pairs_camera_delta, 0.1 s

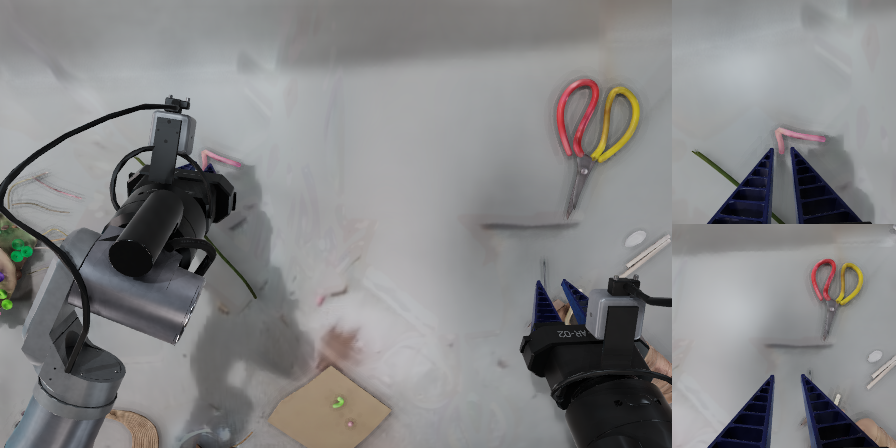R 256 74 639, -5 -66 75, 100 -5 2, 29. L -180 -76 726, 3 -50 86, 99 13 4, 18. Camera 762, 2 11 -99

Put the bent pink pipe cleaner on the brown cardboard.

R: grip=+1 | L: position x=-1 y=-2 z=+15 rotation rx=-0.2 ry=-0.2 rz=-0.2 grip=-1
